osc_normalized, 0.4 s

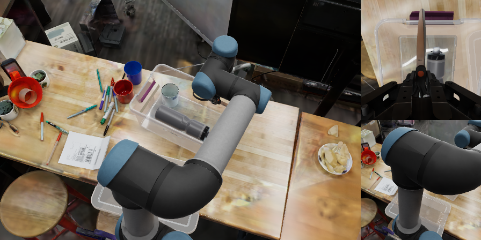R 555 2 238, 0 0 -100, -97 23 0, 17. Camera -116 -39 1270, 46 12 -88, 26 -97 0

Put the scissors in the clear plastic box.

[0.122, 0.217, -0.387, 0.000, 0.000, 0.000, 1.00]
